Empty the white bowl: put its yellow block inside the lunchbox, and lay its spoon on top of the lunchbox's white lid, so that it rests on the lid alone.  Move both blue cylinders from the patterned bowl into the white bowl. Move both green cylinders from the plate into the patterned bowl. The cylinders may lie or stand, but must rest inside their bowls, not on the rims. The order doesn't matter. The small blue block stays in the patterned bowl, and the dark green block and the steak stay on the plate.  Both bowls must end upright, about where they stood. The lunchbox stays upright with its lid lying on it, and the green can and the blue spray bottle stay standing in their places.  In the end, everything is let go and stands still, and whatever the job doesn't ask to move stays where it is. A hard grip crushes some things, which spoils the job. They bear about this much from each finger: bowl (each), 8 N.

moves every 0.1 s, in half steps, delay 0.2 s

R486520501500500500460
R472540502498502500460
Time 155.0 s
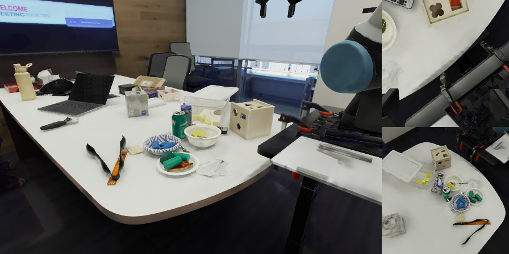C523 R573486452502600499600498508085

R446576501496504500460
R430598500496506500460
R416618499494508499469
R414620499492510501482
R414622499488514501495
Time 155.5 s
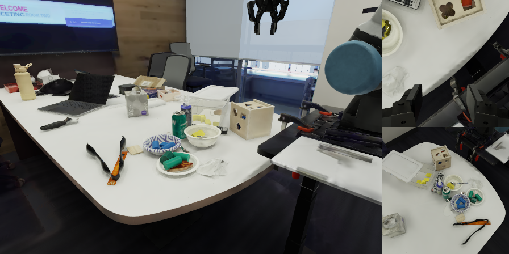C523 R561502453502600497600498505030

R416622497488516501500
R416620497486518501500
R418620497486518501500
R416620497486518501500
R416620497488518501500
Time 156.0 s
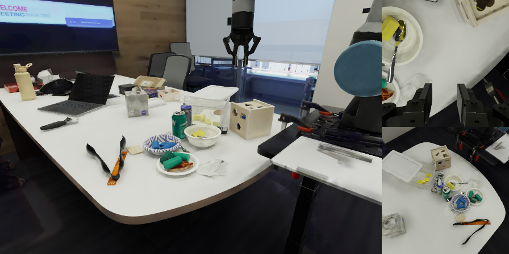C523 R541528454500599488600499492025

R414620499490516503500
R416620499490514503500
R416618499492510501500
R418614499494508501500
R434592498
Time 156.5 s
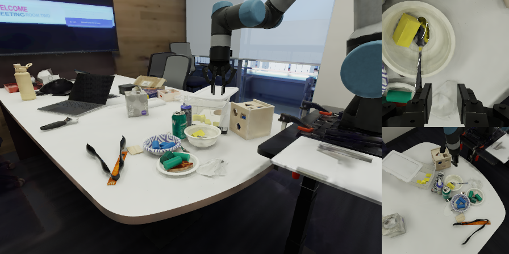C523 R522555454496598481598500480025

R450572498
R474536496
R488518495
R500502496
R500502496
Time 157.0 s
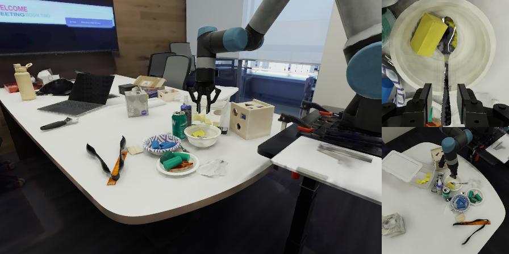C523 R512569455495598480598500478025

R500502496
R500502496
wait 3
R501524492
R499548486
R498586476
R498608472
R498604474
R500584480502500498500
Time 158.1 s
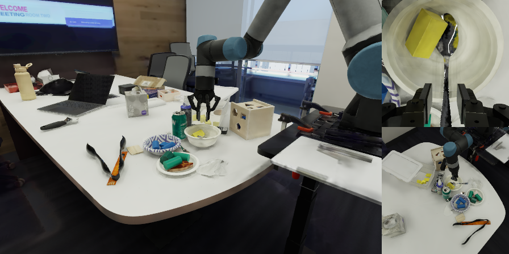C523 R512581451495598480598500478025

R499554488
R499542490
R500520496500500500475
R500506500500500500475
R500498502500500500476
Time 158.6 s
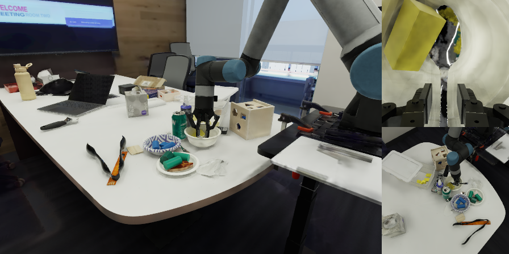C523 R512595448496598480598500478024

R500498502500500500490
R500498504500500500493
R500498504500500500493
R500498504500500500493
hold
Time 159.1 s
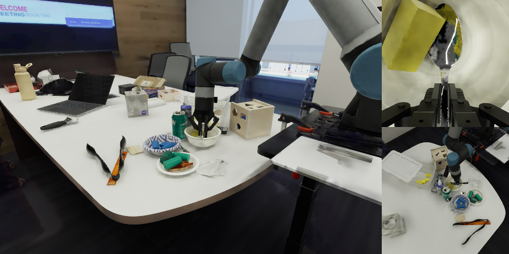C523 R512595448496598480598499479007

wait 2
R508492499
R518488496
R523474490
R521466488
R512440495
R510424503502500500493
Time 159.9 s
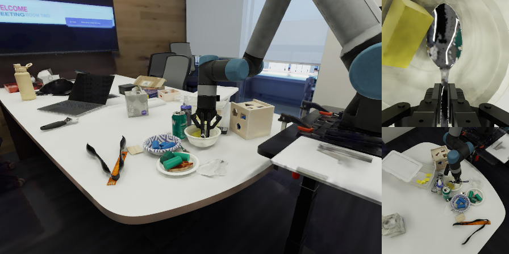C523 R515591446496598480598499479007

R510406547506500499493
R517402584510502499493
R519412624512502497493
R522424634514502497493
R521444646518500496493
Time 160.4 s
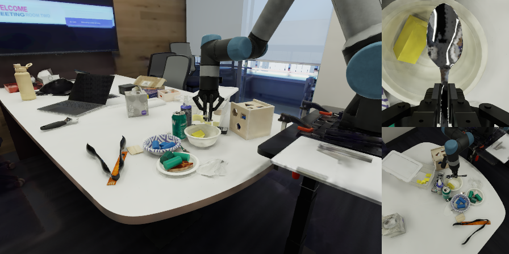C523 R518572458496599485598500478007

R523454649523502494493
R523468651527502492493
R525476651529504492493
R525488651529502492493
R525494653529502492493
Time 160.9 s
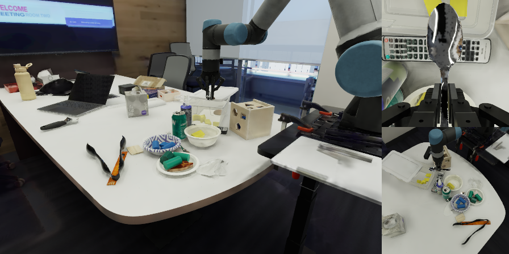C523 R522561492501600503597500477007

R525504653527502492493
R525508655527502492493
R525516655523502494493
R525520653519502494493
R525530651514502495493
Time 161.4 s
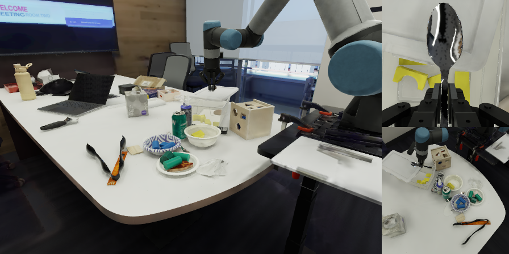C523 R527561526506597524597500475007

R525534649512502495493
R522536620508502497493
R518532596506500499493
R511532555
R509532537
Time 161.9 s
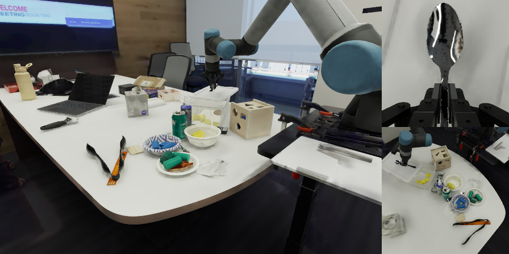C523 R532567556509594532597500474007

R503524514500500498518
R501516508500500498518
R502510500500500500518
R500508498500500500509
R500506498
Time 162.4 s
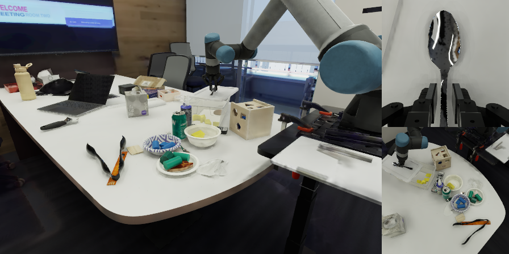C523 R533570561509594533597500474025

R500504500
R500506498
R500504498
hold
hold
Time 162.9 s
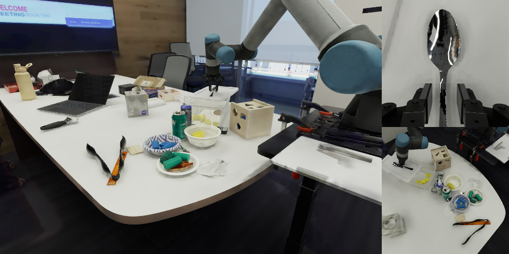C523 R533571560509594533597500474025

R497486492
R495470484498502500500
R487460445498504502516
R482462410498504504516
R475476373495506508515
R472486365495508512500
R468496359493512515500
R468500359492514517500
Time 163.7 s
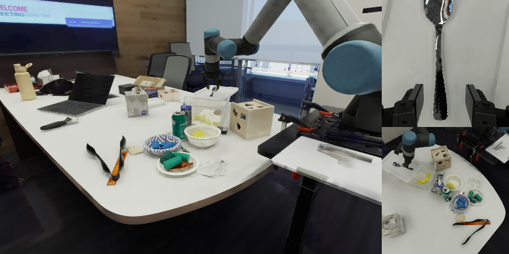C523 R530565540507595529595502470041

R468502361490518521500
R470506363490520525500
R467506367492522527500
R467508367492522527500
R466508365494522526500
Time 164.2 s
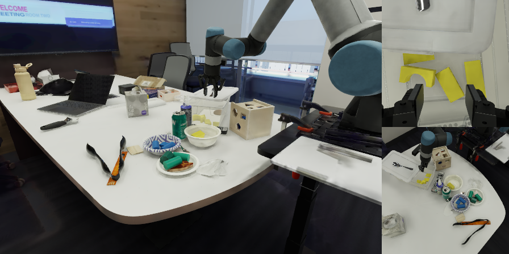C523 R523568509495597522589515456041

R468510363494522524500
R466512361496520522500
R466514361496518520500
R466516363499512516500
R465516367499510512500
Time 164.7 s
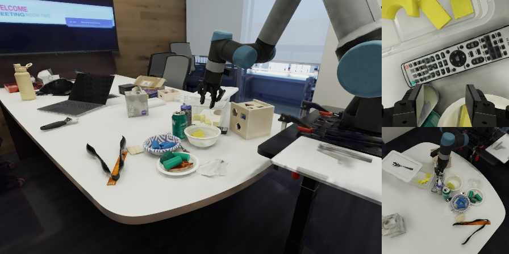C523 R516571478481596520577527442041

R471518395499506508500
R477520422499504506500
R489514463
R495506484
hold
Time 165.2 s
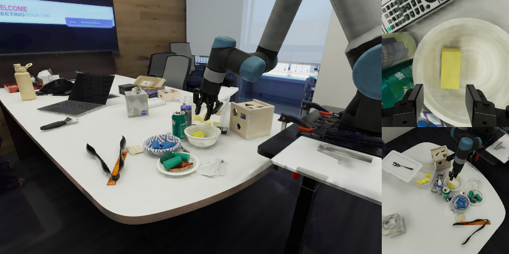C523 R510576457476595520572531438041

hold
R498522504502502502500
R495544510
R495578516507506507500
R492594519509506511500
R490590519509506509500
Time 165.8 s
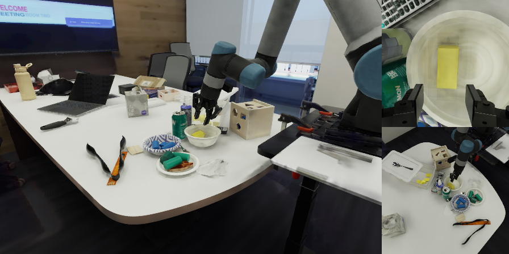C523 R510582458475594522571533438041

R488574519504502504500
R487548515
R489536513
R493514507500500500460
R498504504500500500460
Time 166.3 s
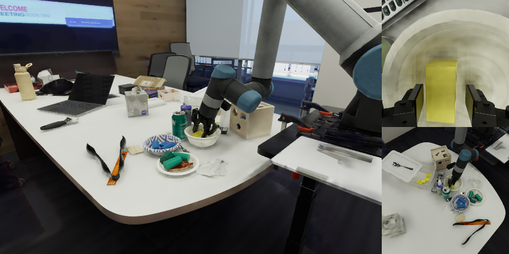C523 R508598461472592526568539437041

R500498500500500502460
R498498502500500502471
R498498502500500500471
R498498502500500500471
hold
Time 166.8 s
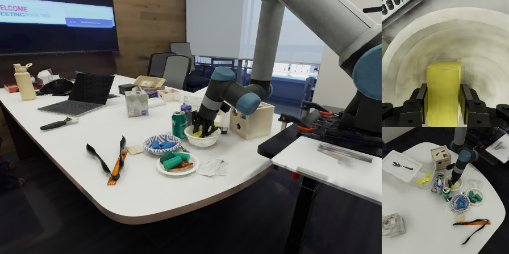C523 R508599461472592526568539437029

hold
hold
hold
R506480497
R511462491
R523422494496492496490
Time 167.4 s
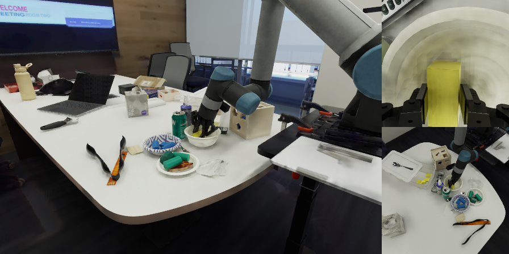C523 R508598461472592526567539437029

R528398502493486491490
R529388541489474485490
R524400570487468483490
R517422600484460477490
R515434606484458475490
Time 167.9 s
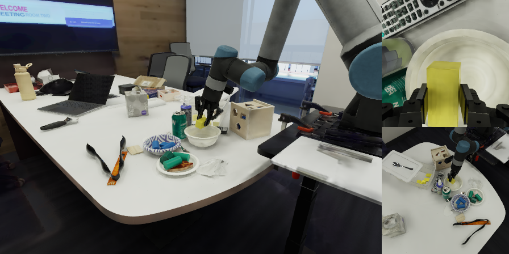C523 R513578466477596517578529445029

R512446615486458471490
R512446619488460473490
R513448624492466477490
R516452622494474481490
R516470598497484488490
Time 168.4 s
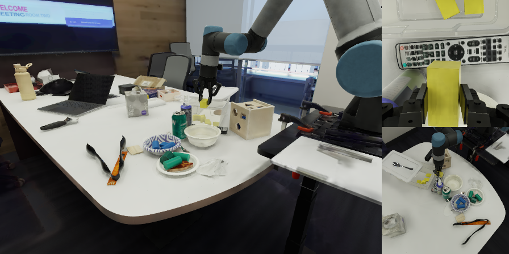C523 R516565491494600501595506471029

R512486573499490492490
R507500535
R503502516
R502504500
R502504500
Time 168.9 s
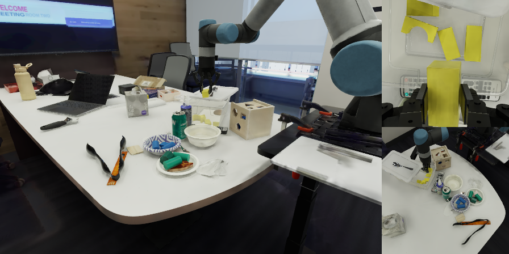C523 R518561506500600500598500479029

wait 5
R506514519
R515526535500496500490
R520566544500488502490
R521594540502482504490
R512620525502486504490
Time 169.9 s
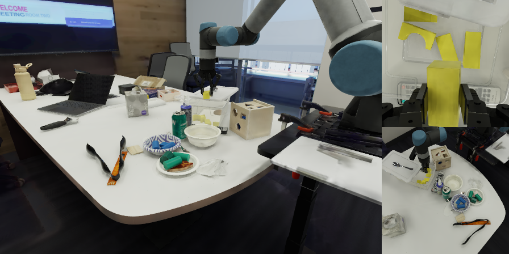C523 R520566510500600500598500481029

R505620512500492504490
R498602500
R498582498
R498552500
R498540500
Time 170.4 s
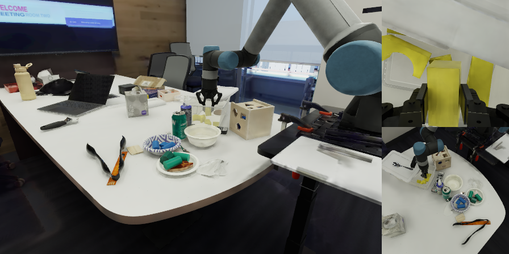C523 R522590514498600500599502488029

R496520500500500500514
R496510500500500500512
R496502500500500500512
R498502498500500500507
R498500498
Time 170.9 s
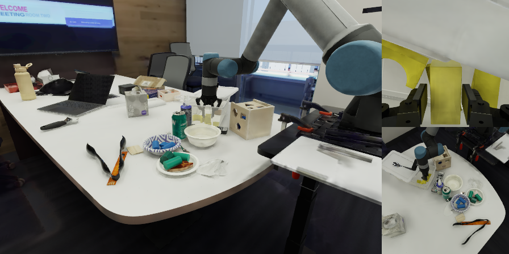C523 R522595514498600500599502488041

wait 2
R498476500
R498452500
R500408498500498502525
R503380494500496502525
R504368458500488502524
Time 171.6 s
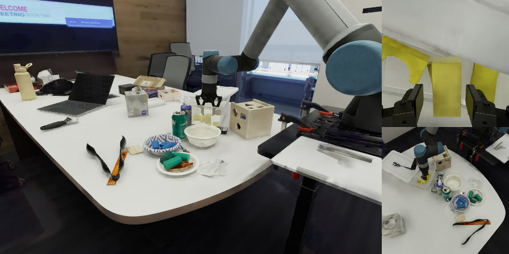C523 R522588514498600500599502488042

R503374424500480500512
R488406387498468500500
R471430373496460498500
R451466367496450498500
R441480370496446498500
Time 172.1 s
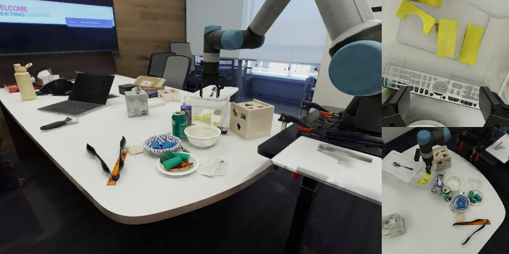C523 R521565497498600498600502506066

R432498380496440498500
R430506385494438495500
R425516391496436496500
R421522393496438496500
R415532394496444496500
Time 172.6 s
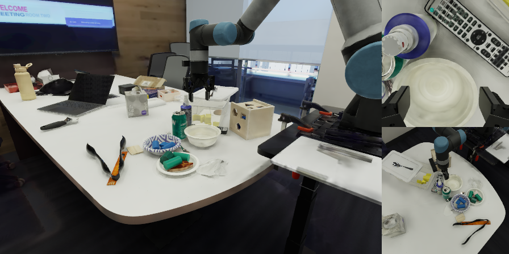C523 R506564470503600495587500549066

R409538396496448496500
R402546399498458496500
R398548399500464496500
R415544418500478498500
R431538436500484498500
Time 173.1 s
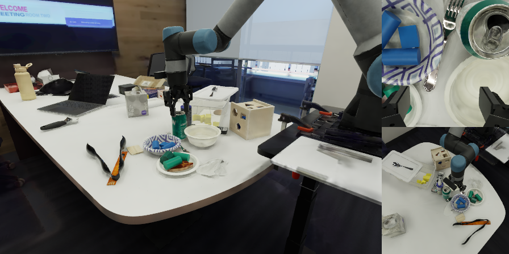C523 R485572447507600495563499578066

R467520469500494500500
R483508486
R502500500
hold
hold
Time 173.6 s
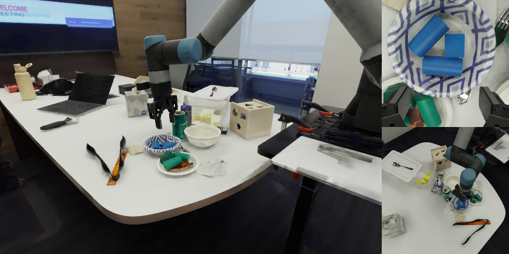C523 R476577439508600496557499582066

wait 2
R490516501500486502500
R480534502502472504500
R467548505503440510500
R463548505503420514500
R459548505503406516500
R460552503501406516500
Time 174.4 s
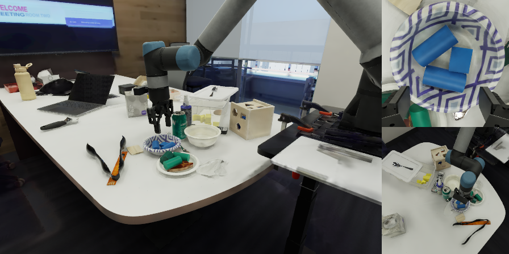C523 R472584440503600499530500595066

R468558499499428514500
R476564498497452510500
R488558499498480504500
R492548499500492500500
R498526500500500500460
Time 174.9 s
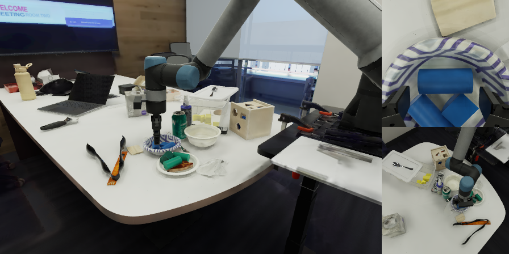C523 R465596440495600498480501598066

R498510500500500500460
R498500500500500500460
R498500500500500500460
R498500500500500500460
R500500500500500500460
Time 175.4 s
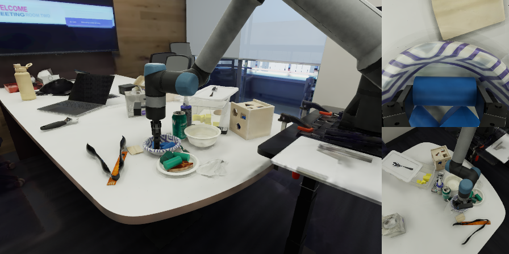C523 R465599441495600498480501598056

hold
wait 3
R502480500
R502460500
R522424502
R542404504500502502490
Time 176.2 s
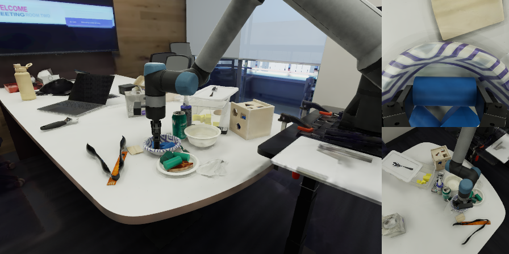C523 R465596440495600498480501598056

R583400511499504506490
R609410519499508508490
R630436533499510510490
R633452542499512512490
R630490555499510512490
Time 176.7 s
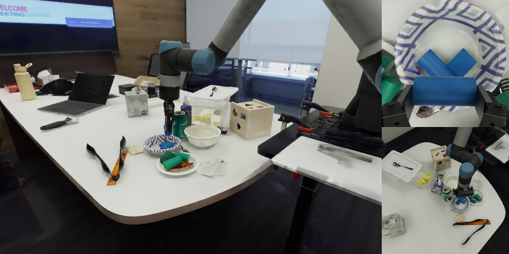C523 R484578443492600498484501599056

R625514563501510512490
R589560562501508508490
R562586554501506506490
R519594530
R505582512
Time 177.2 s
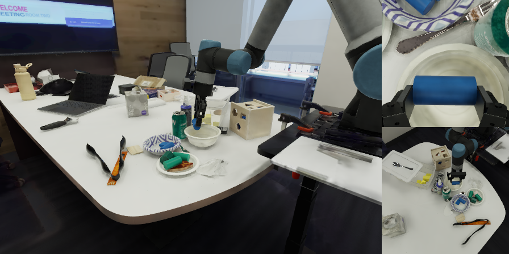C523 R508585456484599499490500600056

R492558501
R494544499
R494522499498500502514
R496512498498500502510
R496502500500500502510
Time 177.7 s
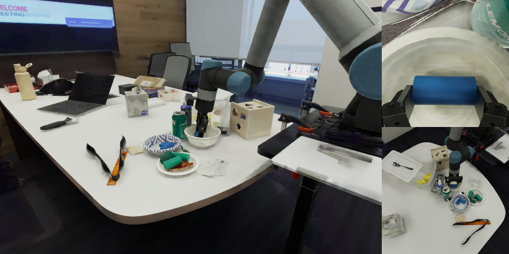C523 R508598457484599499491500600056

R498502500500500500506
hold
hold
hold
hold
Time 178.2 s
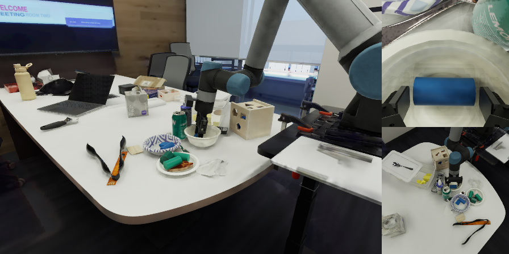C523 R507598457483599498491500600066

R504478498500502500500
R506456499500504500500
R489420485501518494500
R470402473501530490500
R443404459502550482500
R430420456500560478500
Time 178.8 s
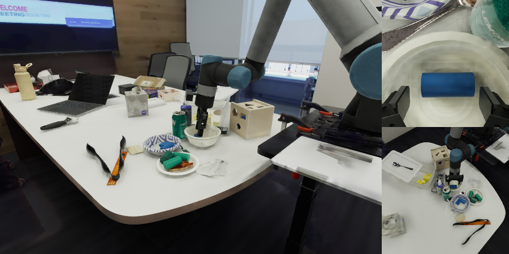C523 R506588454487599499500501600066

R414440454496568476500
R409446456494570475500
R400462453492562481500
R394476451491554483500
R417506461495534490500
